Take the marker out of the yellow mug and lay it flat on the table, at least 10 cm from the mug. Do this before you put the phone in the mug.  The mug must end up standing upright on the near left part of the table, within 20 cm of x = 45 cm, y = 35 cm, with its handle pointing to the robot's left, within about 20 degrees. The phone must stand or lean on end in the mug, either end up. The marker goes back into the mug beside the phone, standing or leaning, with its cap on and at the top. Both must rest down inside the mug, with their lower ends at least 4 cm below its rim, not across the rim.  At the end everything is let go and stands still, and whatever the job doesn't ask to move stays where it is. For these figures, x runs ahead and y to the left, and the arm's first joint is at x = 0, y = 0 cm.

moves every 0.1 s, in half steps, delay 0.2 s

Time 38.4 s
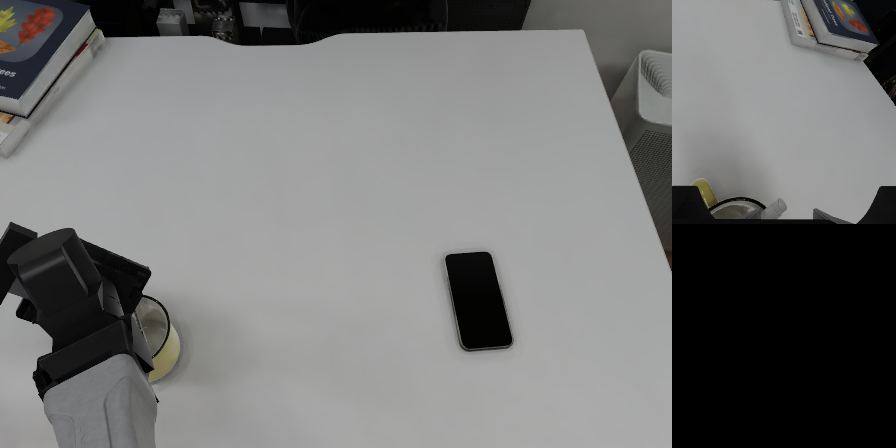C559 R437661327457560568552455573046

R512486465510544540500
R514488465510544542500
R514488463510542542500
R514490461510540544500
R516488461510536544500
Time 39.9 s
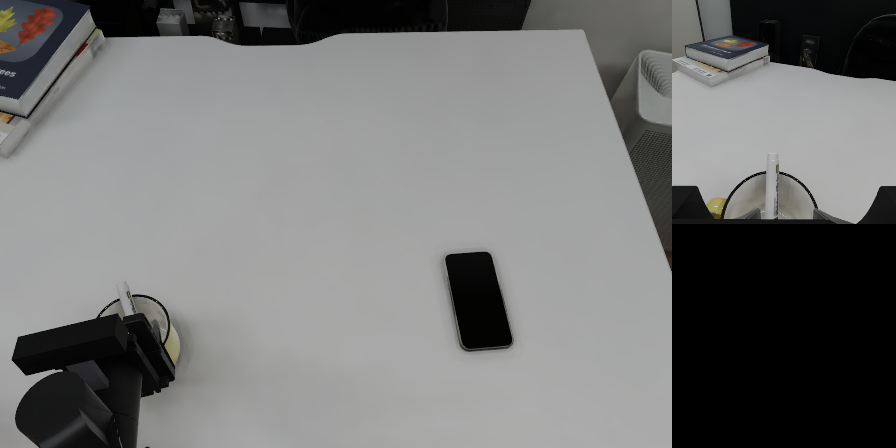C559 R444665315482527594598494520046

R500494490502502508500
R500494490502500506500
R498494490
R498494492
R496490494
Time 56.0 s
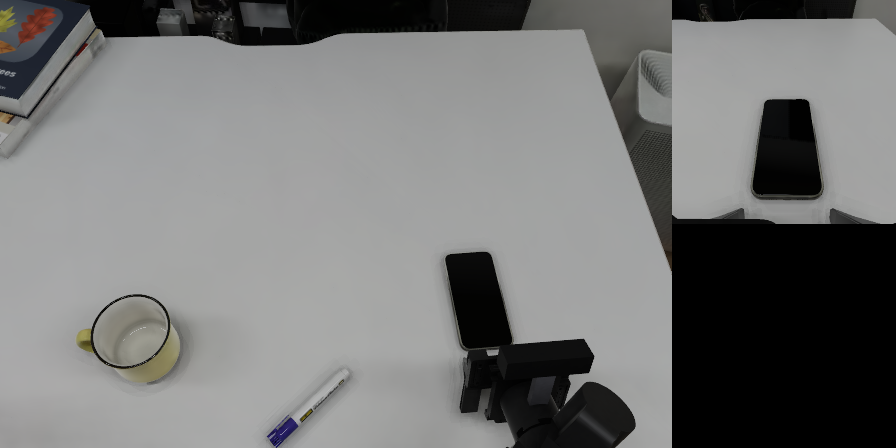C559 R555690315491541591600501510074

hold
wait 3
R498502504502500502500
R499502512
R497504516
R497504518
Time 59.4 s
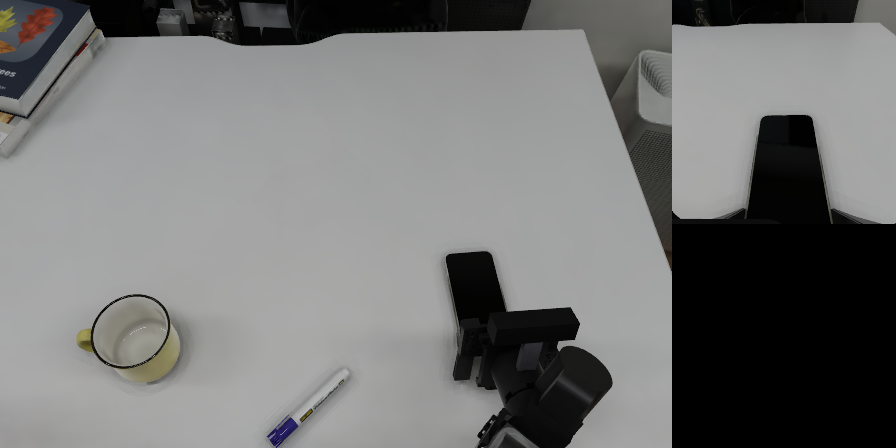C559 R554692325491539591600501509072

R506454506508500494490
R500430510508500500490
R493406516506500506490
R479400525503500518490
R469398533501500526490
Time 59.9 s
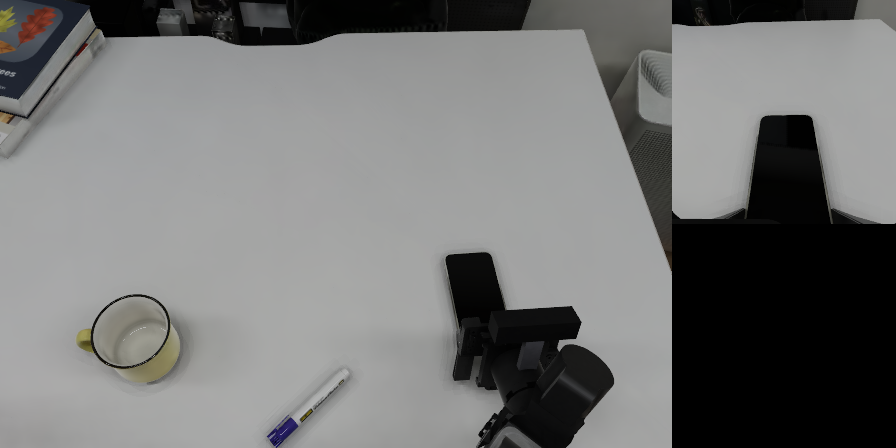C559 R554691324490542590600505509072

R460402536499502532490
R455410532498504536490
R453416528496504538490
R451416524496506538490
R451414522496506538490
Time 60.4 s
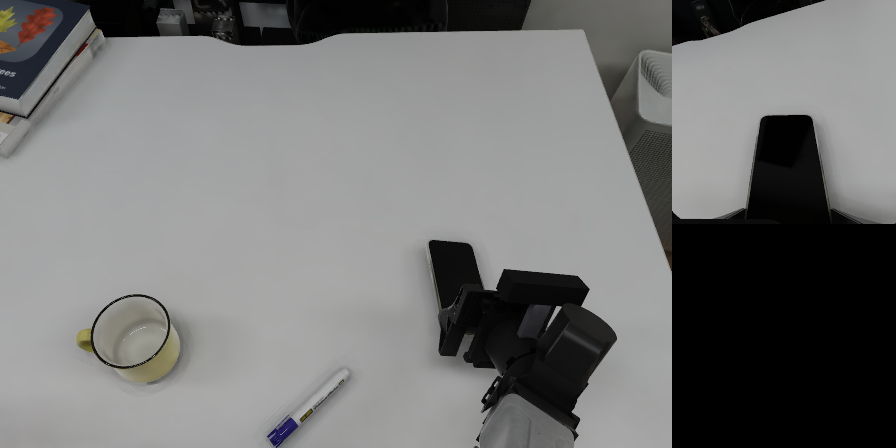C559 R545683327482549585596528504072

R447410522496506538490
R447408522494506538490
R445408521494506538490
R443406519494508538490
R441406517492508538490
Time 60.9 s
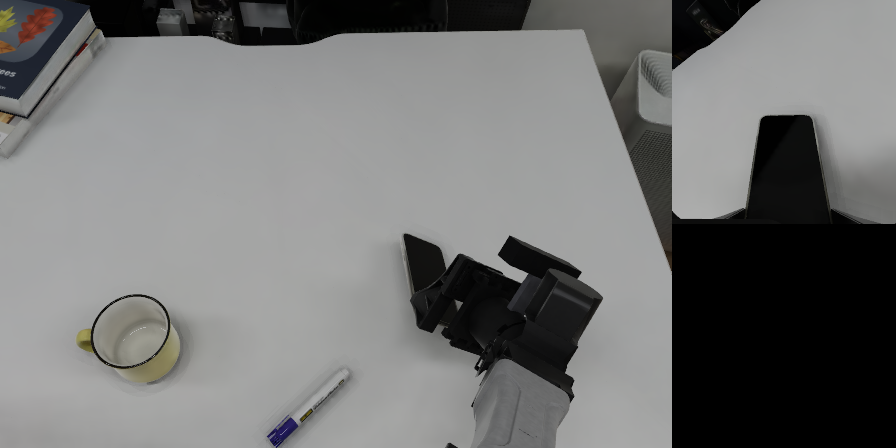C559 R535678329473557578584553490072

R441404515490508539490
R441402515490508539490
R441402513490510539490
R438404511490510539490
R436404507488512539490
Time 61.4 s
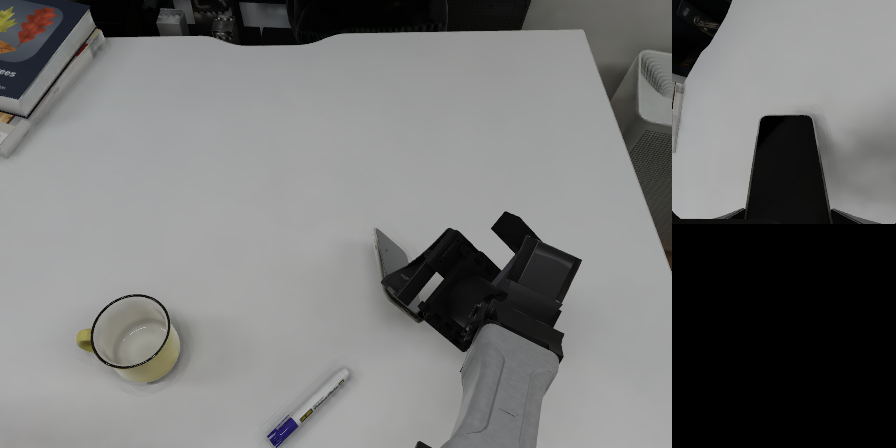C559 R523672329464563569567569472072

R436402507486512539490
R438400505484512539490
R438398505486512537490
R440400503484512537490
R438404499482514537490
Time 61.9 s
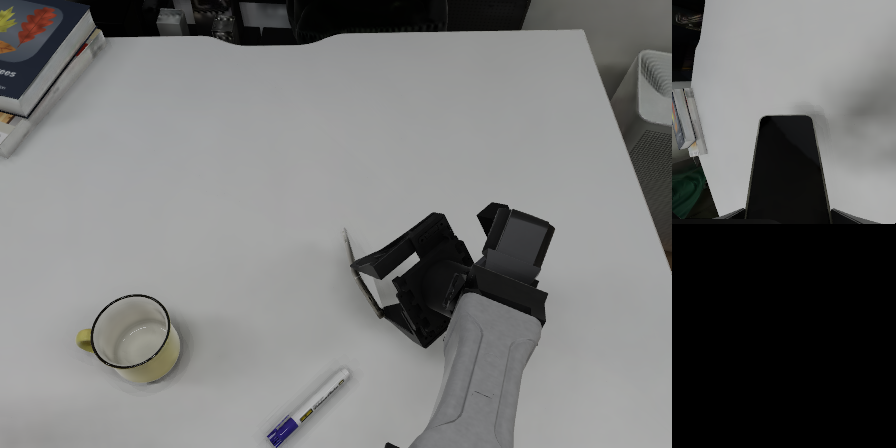C559 R512664329455568558546573450072

R438404501482514535490
R438406499480516535490
R438406497480516535490
R440408495478516535490
R440408493475516533490
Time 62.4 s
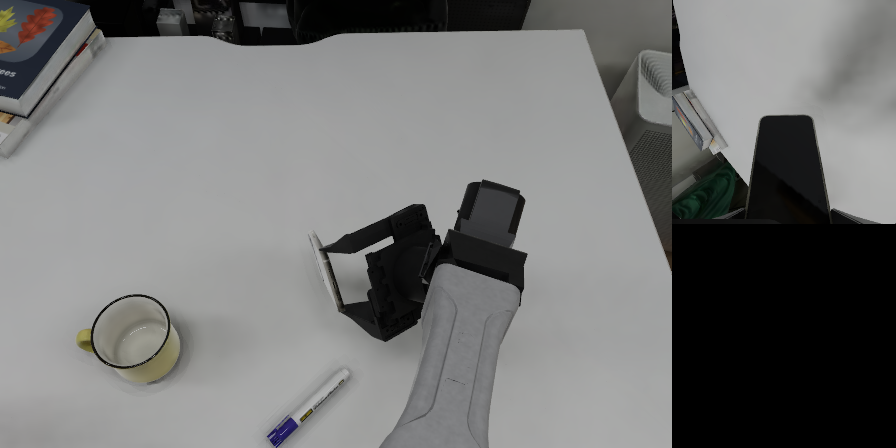C559 R501655327447571547527566430072

R440408493475516533490
R440412493475518531490
R440416491473518531490
R441418489471520531490
R441416489471520529490
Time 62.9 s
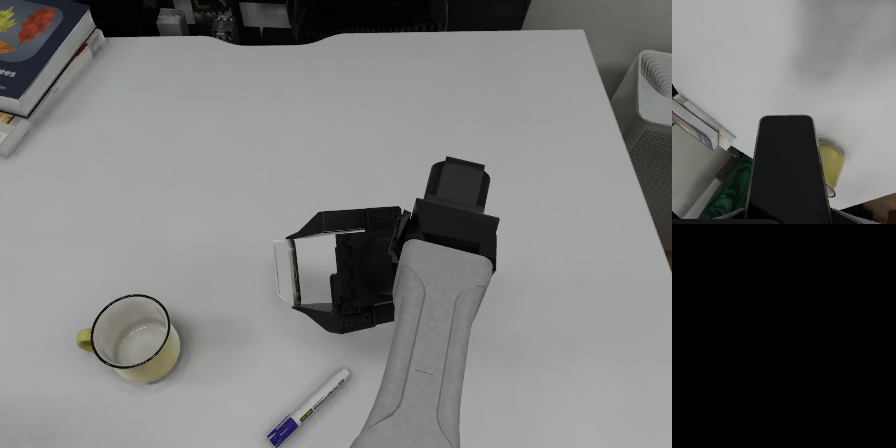C559 R490647325441573534508548412072

R441418487469520527490
R441418487469520527490
R441422487467520526490
R441426485467520526490
R437434485469520523490
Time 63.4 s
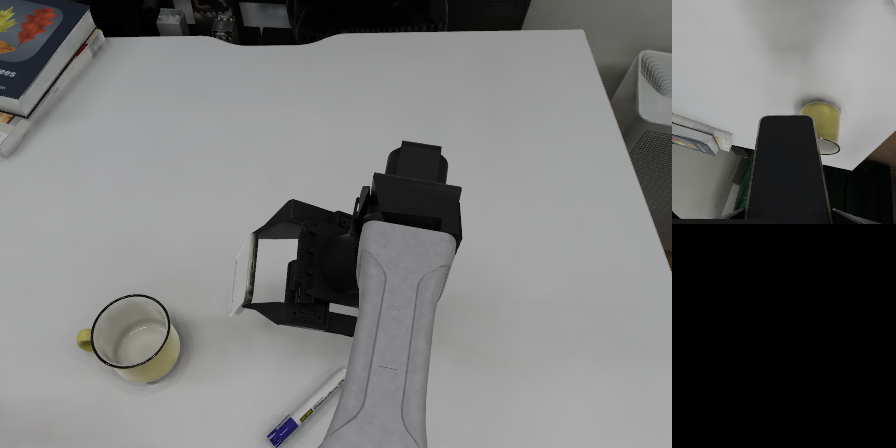C559 R479639321436574520493521402072

R433444485469520521490
R435456487481510519490
R440462493493498514490
R446470494501490514490
R448476498505486514490
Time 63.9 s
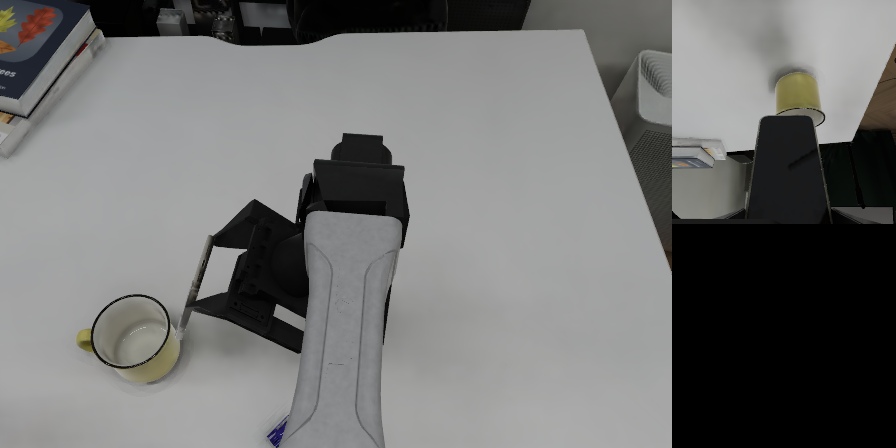C559 R467636318433574509484497401072

R462486500503488512490
R464494500501488512490
R466494500503488512490
R466490500505488512490
R470488497505488512490
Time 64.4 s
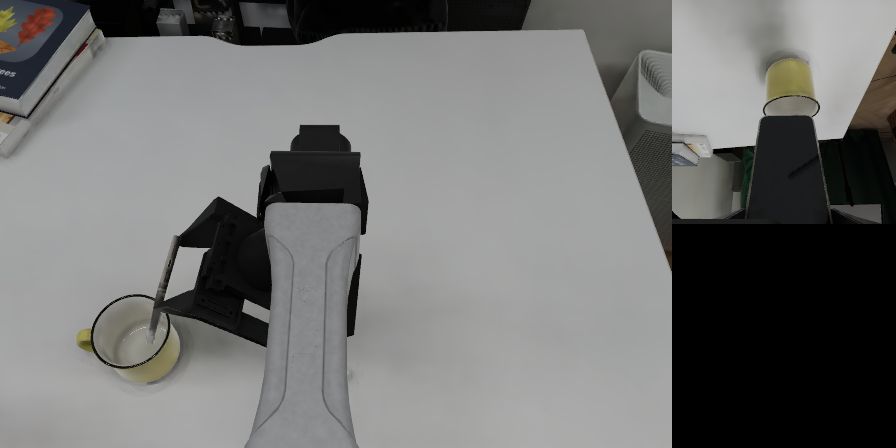C559 R460636318432574504490496401072

R474486499505490512490
R476486499505490512490
R476488499503490512490
R474488497503490512490
R476488497503490512490
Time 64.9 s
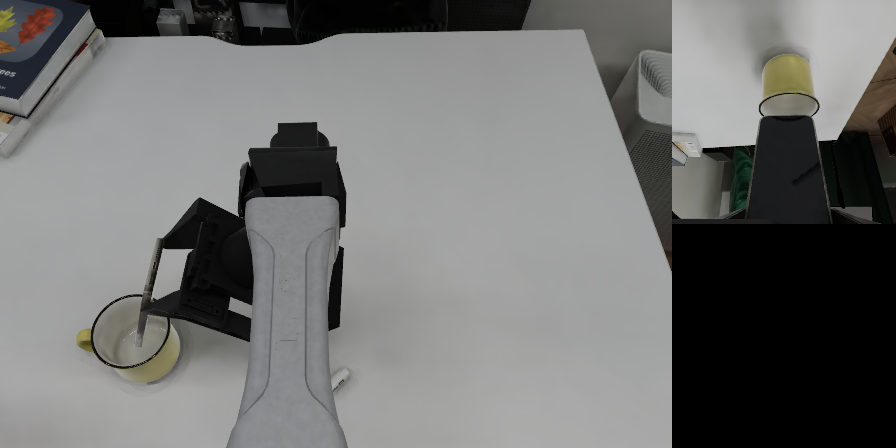C559 R456637318432574500496497400072

R480484499503492512490
R486482499505494512490
R490482500505496512490
R492482498503498512490
R490482498503498512490
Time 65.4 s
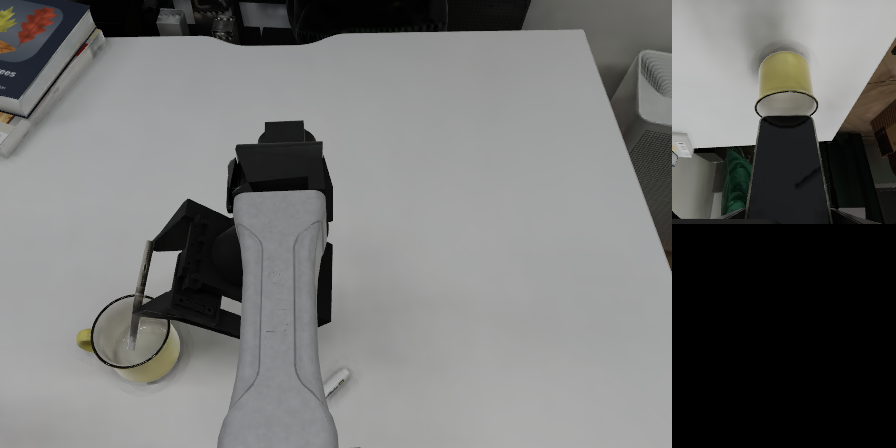C559 R453638318432574498499496400072

R490482498503498512490
R492484498503498512490
R494488500502498508490
R498492500502498506490
R500496500
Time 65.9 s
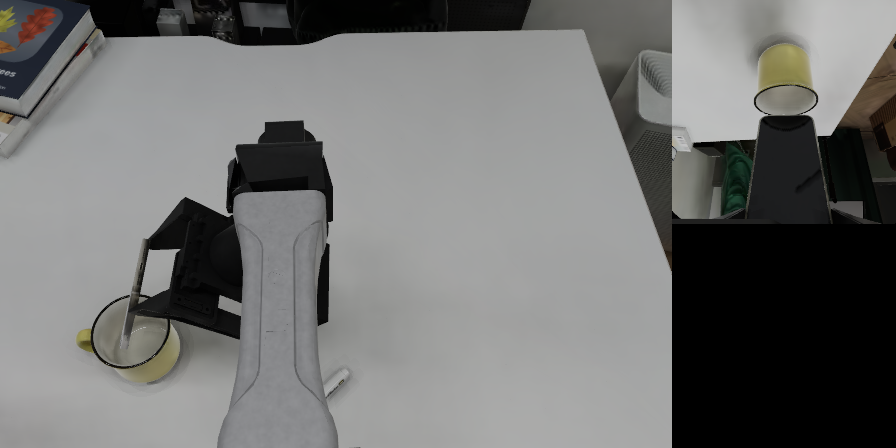C559 R452637317430571497500496400072

hold
hold
hold
hold
R496508500500500494490
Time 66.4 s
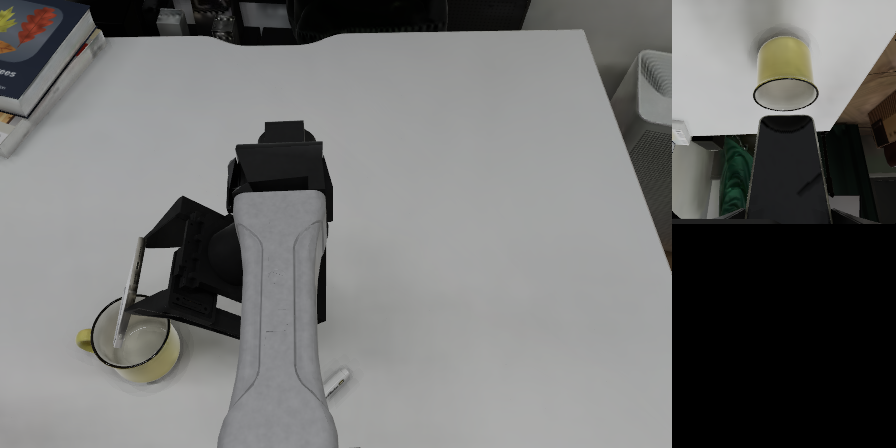C559 R452636317428570497501497400072

R490514498502502490490
R490518498501502484490
R490520492497502480490
R492522490495504478490
R492524492497506478490
R492526494497506478490
R492528492497506476490
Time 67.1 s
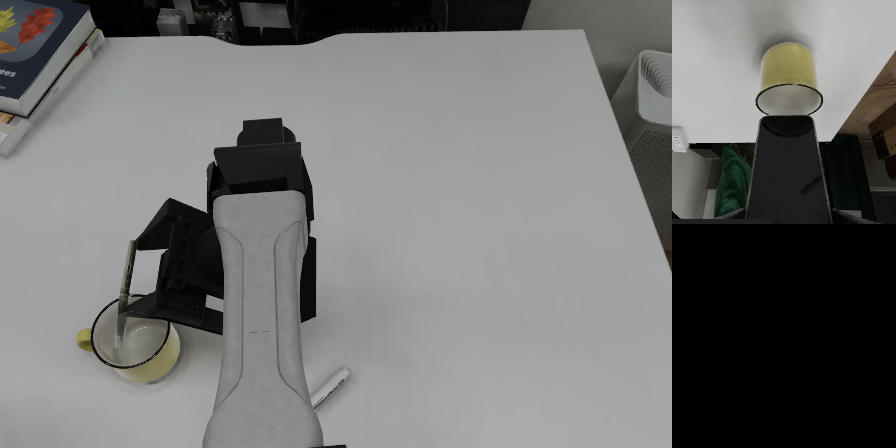C559 R449639318433574498502500400072

R492526492497504476490
R490530492497504474490
R488536495499506470490
R484544497498506466490
R482552497498506464490
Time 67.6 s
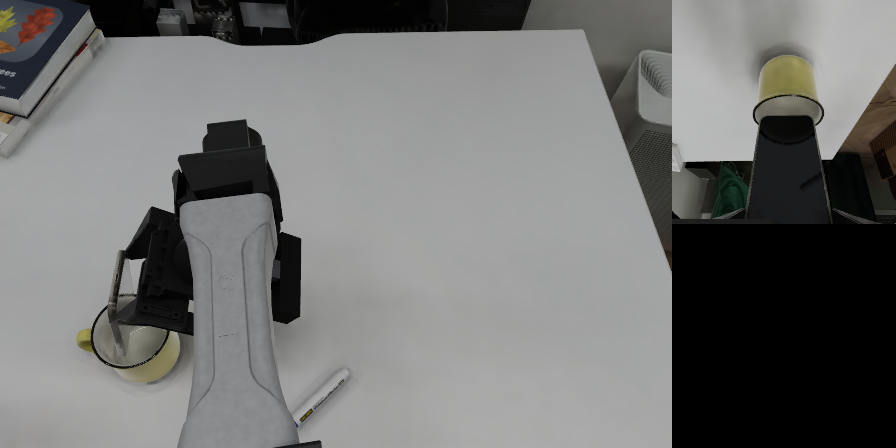C559 R445643317442581498503499400072

R486554499496506464490
R496548502497508470490
R500546506497508472490
R500540508499508474490
R496538508499506476490
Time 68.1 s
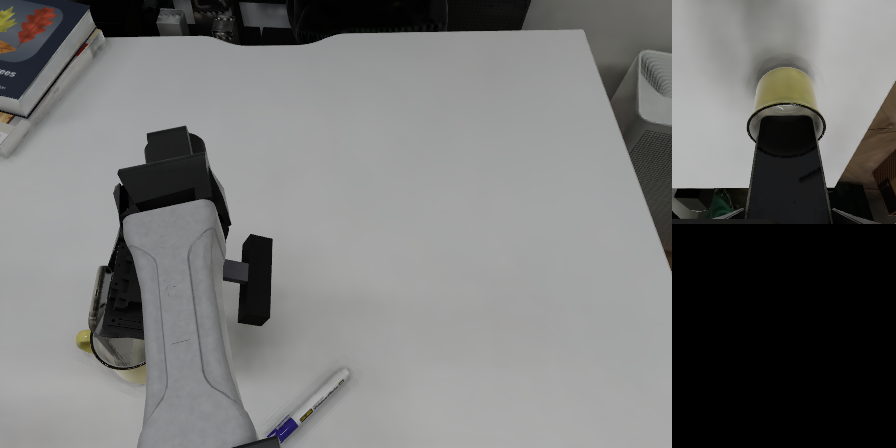C559 R440650316456590498503499400072

R498528508501506480490
R500524508501506482490
R500522508501506482490
R500520508501504484490
R500522508501504482490
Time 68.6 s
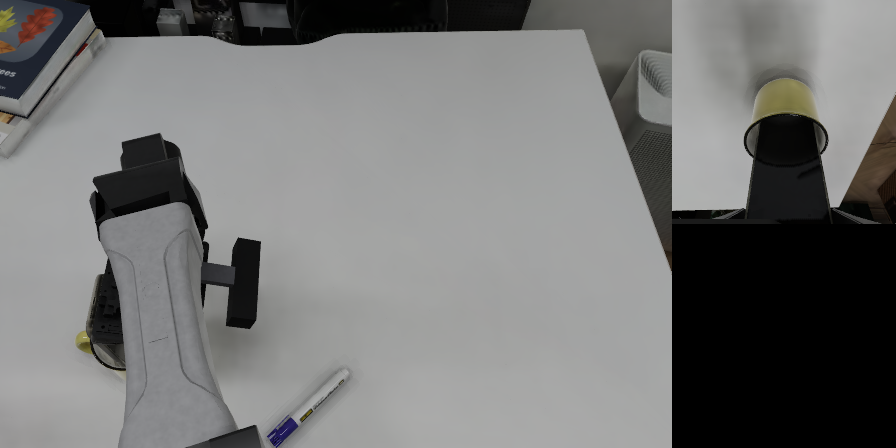C559 R438654316464593498502499400072

R500522508501506482490
R504516506501506484490
R508514506499506486490
R510510508500506490490
R510510506500504490490
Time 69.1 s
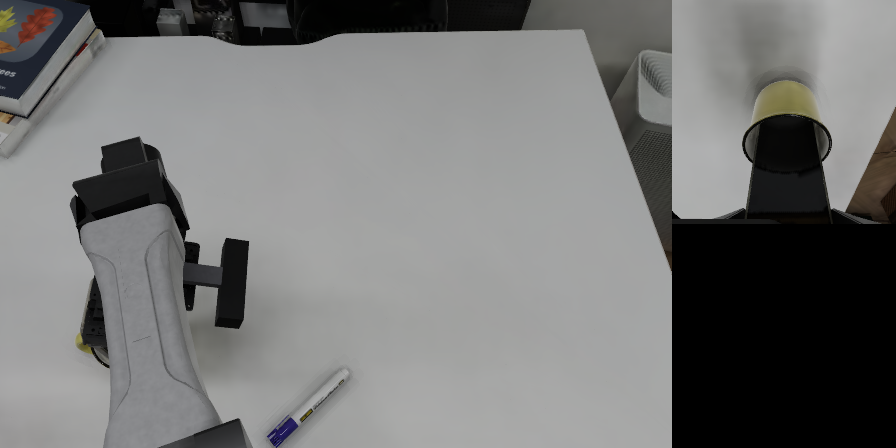C559 R436657316469595498503499400072

R510508506500504490490
R510508506502504490490
R508508506502504492490
R506506502
R502504502
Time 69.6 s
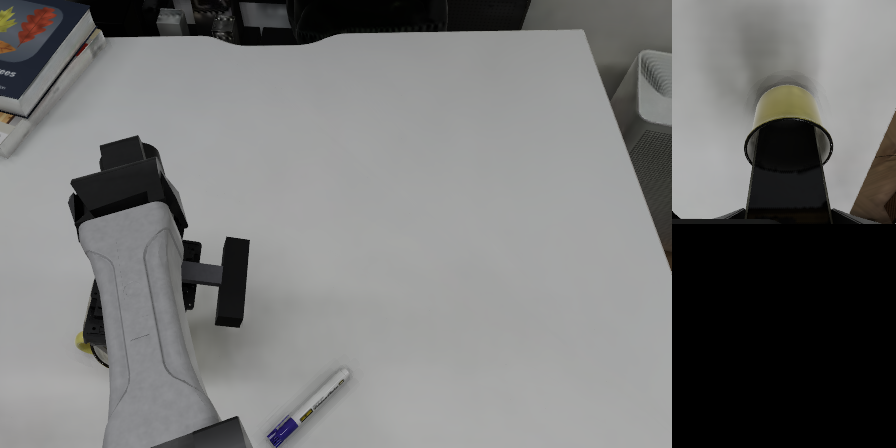C559 R437657316472596498501499400072

hold
hold
hold
hold
R500500500500500500514
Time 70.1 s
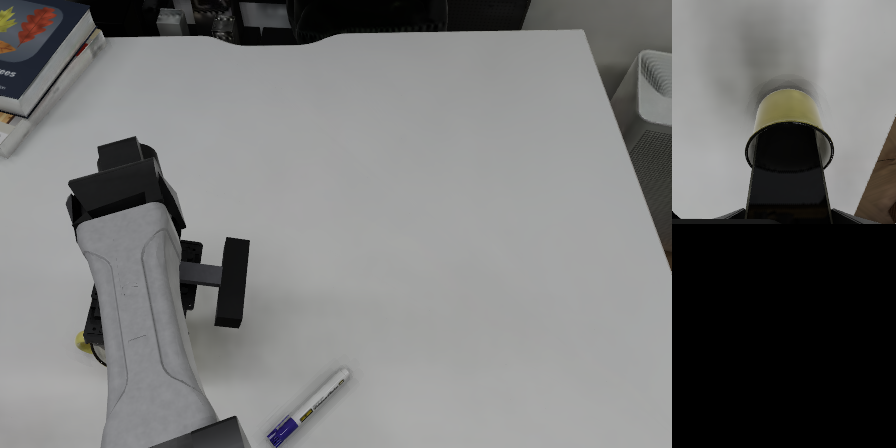C559 R437658317473596499500499400072

hold
hold
hold
hold
hold
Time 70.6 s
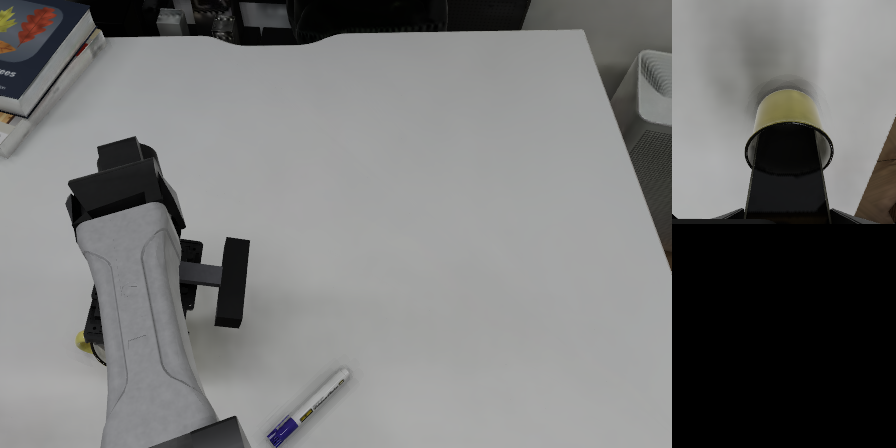C559 R437658317474596499500499400074

hold
R496482498
R492464498
R496454492504496496500
R499456482506492490500
R515486469509484480500
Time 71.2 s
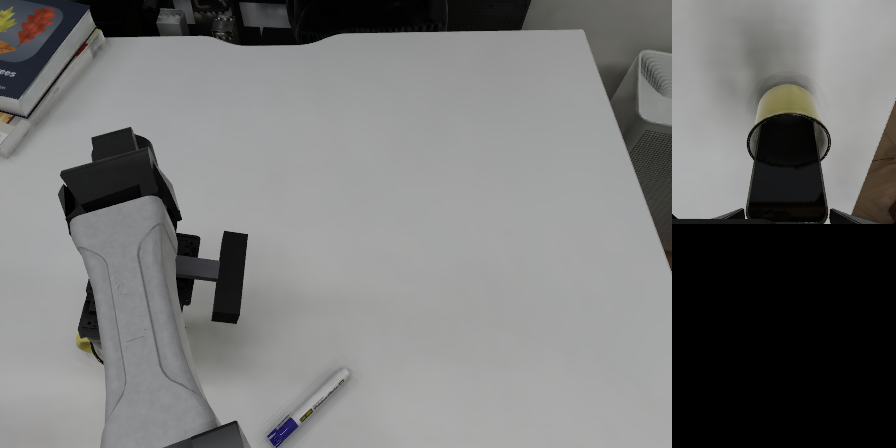C559 R437653317473596499500500400074

R527504467517478471500
R540518462520474463476
R550516458524470461476
R554514460526470461489
R558518457524470459510
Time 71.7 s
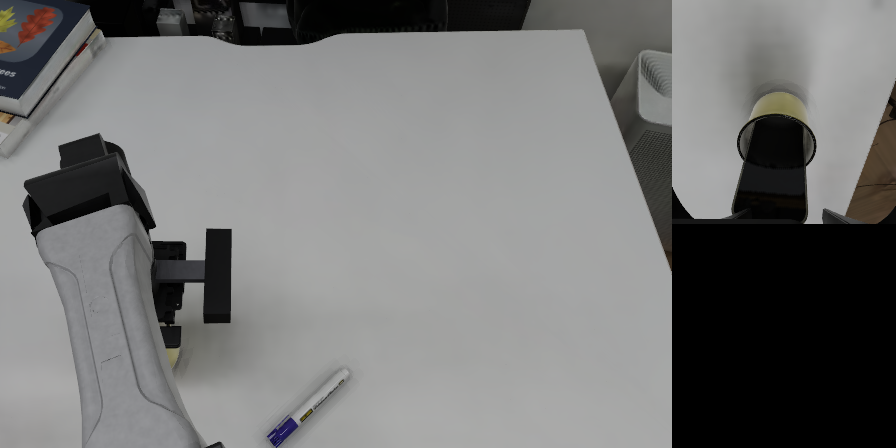C559 R439654311488599504512505401041

R562522457522470457500
R564526459522468455500
R568526459520470455500
R572526459520470455500
R576526459520470455500
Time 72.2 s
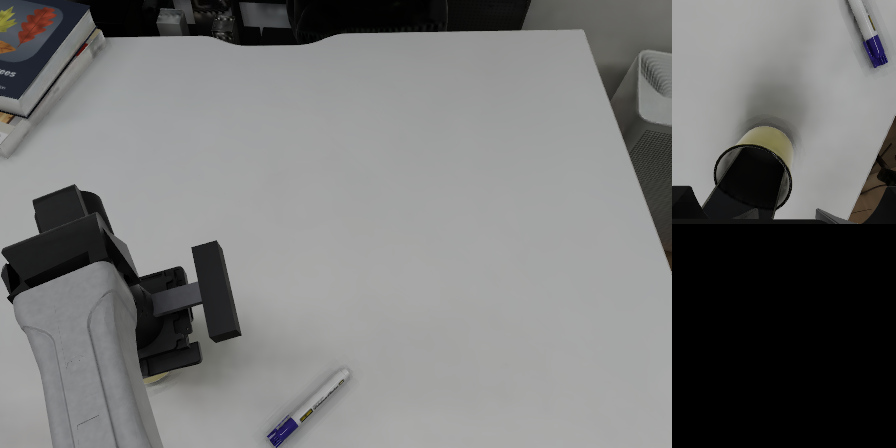C559 R446660304507599516531513406050

R578526458520470455500
R580528456518470453500
R582528456518472451500
R584528456516474451500
R586528458516474451500
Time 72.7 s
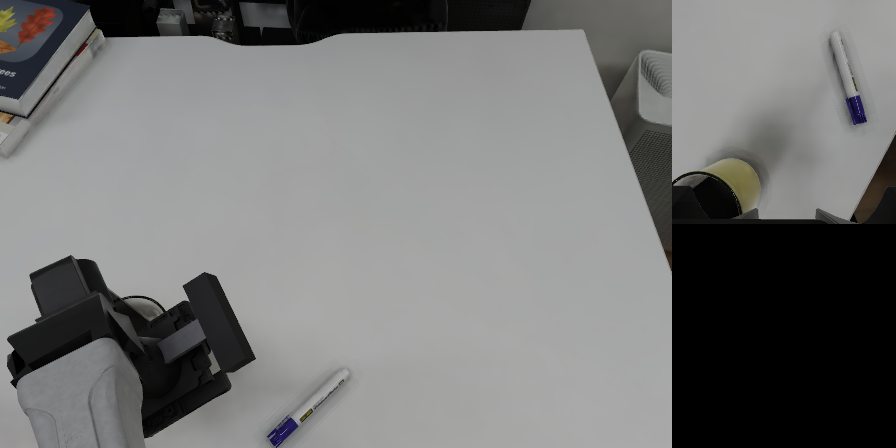C559 R457668297527591531550514415050

R586526460514476453500
R582524460512478455500
R567514469508484464500
R557512473507486470500
R549510480507488476500
